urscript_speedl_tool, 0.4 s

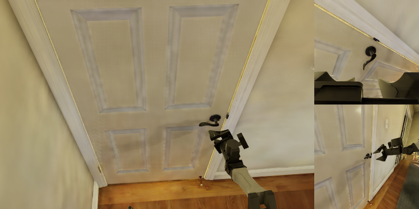R 293 1212 727, -8 27 96, 49 85 -20, 74. Camera 1370, 0 79 61, 100 0 0

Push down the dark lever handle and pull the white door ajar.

speedl(in_tool([-0.044, 0.055, 0.080, 0.27, 0.07, 0.65]), a=5)
rq_move(1)
